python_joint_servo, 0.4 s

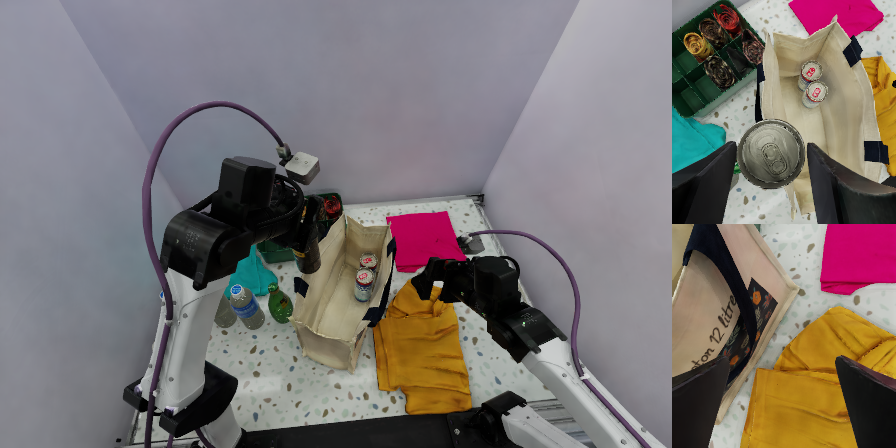R joints 16 54 47 -21 -2 20, 300 -197 231, 83 28 -48, 14 -94 -32, 85. L joints -31 104 151 -82 3 2, 332 96 436, 67 -46 -58, -57 -82 0, 56. Camera -42 51 901, 62 -4 -78, -9 -100 -2
right.servo_j([0.278, 0.945, 0.825, -0.374, -0.042, 0.356])
right.gripper.move(0.085)
left.servo_j([-0.548, 1.824, 2.638, -1.435, 0.049, 0.040])
left.gripper.move(0.056)

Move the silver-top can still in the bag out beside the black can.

left.servo_j([-0.446, 1.621, 2.559, -1.500, -0.011, -0.013])
left.gripper.move(0.016)
